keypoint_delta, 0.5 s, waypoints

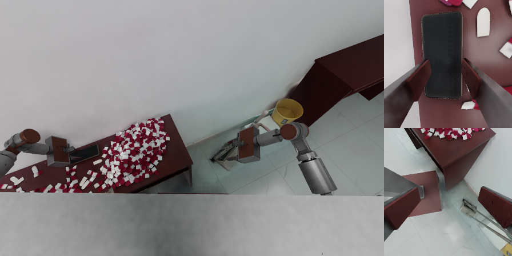R 185 776 323, -56 82 9, 18 1 98, 84. L -679 921 361, 26 94 23, 40 11 -91, 44. Base. Camera 974, 0 86 51, 100 1 0

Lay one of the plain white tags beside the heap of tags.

R500500500500500500499500500 L500496499496501505500501496 B500500500
